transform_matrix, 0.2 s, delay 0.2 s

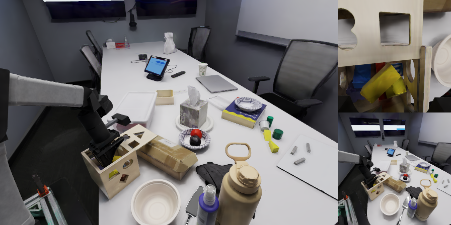R 252 113 114, 15 -27 -95, -4 -96 27, 37. Camera 135 -328 561, 60 60 -52, 69 -72 -4
matrix: 0.988 -0.040 0.152 0.252 0.003 -0.963 -0.269 0.113 0.157 0.266 -0.951 0.114; gripper: 0.037

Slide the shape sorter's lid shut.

matrix: 0.987 -0.034 0.156 0.258 0.008 -0.966 -0.260 0.114 0.159 0.258 -0.953 0.153; gripper: 0.038
